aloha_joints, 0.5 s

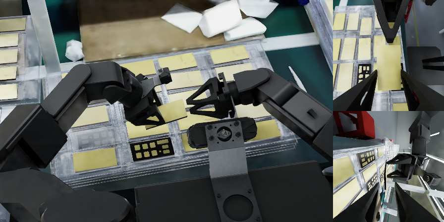R joints -38 28 47 -74 58 5 -60, 473 -42 129, -1 97 -25, 0 25 97, 35. L joints 55 -25 -62 71 57 -52 -52, 475 41 116, 1 -61 -79, -100 -2 1, 52. Camera -355 150 1170, 62 -10 -78, -16 -99 0
[0.964, -0.444, -1.082, 1.234, 0.993, -0.906, -0.904, 0.52, -0.671, 0.485, 0.828, -1.295, 1.004, 0.082, -1.050, 0.35]

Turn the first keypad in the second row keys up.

[0.964, -0.444, -1.082, 1.234, 0.994, -0.906, -0.904, 0.47, -0.676, 0.430, 0.853, -1.267, 1.036, 0.087, -1.018, 0.36]
